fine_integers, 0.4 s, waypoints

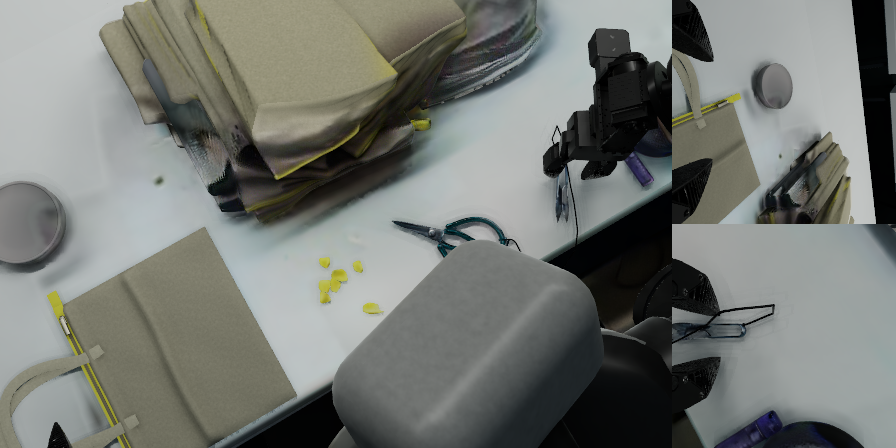R 206 -393 23, -13 6 -99, -54 -84 2, 41. L 270 439 213, 75 -33 -58, -39 -92 2, 92. Camera 160 56 1106, 14 -8 -99, -50 -87 0
20571,-39282,2291,-29830,8762,2286,4135,26961,43862,21268,25746,-5063,13226,9240

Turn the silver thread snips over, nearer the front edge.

21289,-38906,8271,-29676,8735,1953,4222,26961,43862,21268,25746,-5063,13226,9240
